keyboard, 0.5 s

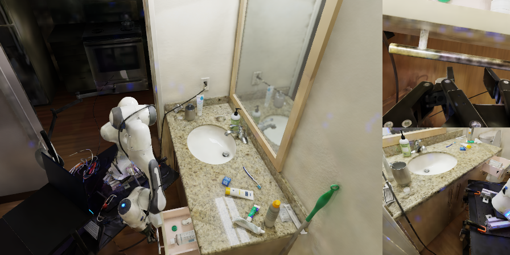R -205 1298 632, 28 96 6, 35 -4 -94, 43. Camera 1211, 0 64 77, 100 0 0

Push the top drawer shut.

> d106 f3 w24 i3 l12 x1
